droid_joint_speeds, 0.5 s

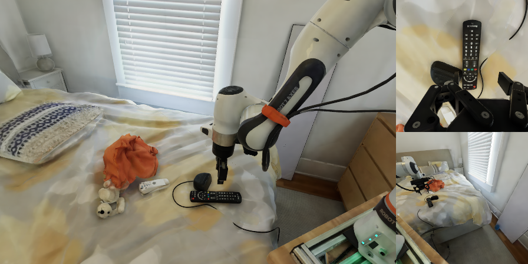R joints 16 24 20 -133 -20 154 -13, 404 325 141, 0 0 -100, -91 41 0, 72. Camera -68 646 712, 75 -35 -56, -40 -91 4

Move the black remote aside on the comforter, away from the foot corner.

[0.18, 0.35, -0.24, 0.10, -0.20, 0.26, 0.14, 0.18]
